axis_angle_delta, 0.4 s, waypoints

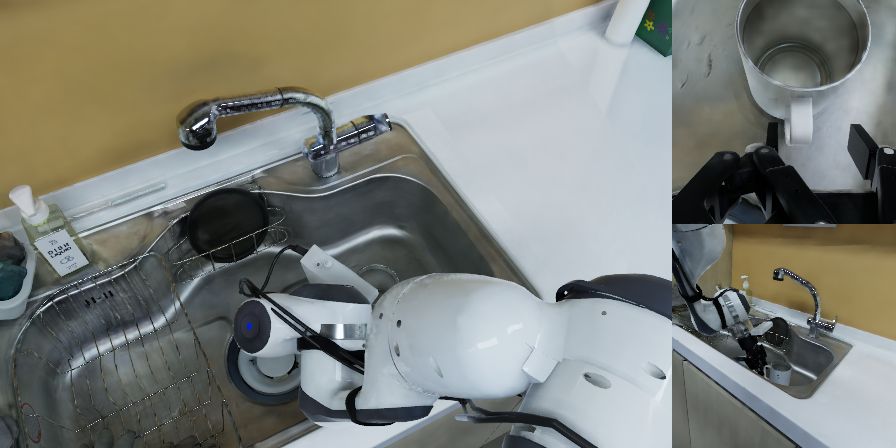R 617 143 -131, 16 -58 -80, -95 -32 4, 54. Camera 239 391 815, 51 -27 -82, -48 -88 0

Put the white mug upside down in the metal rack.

position: 1.1 0.1 -0.8; rotation: 0.37 -0.87 -0.33 1.2; gripper: 0.0
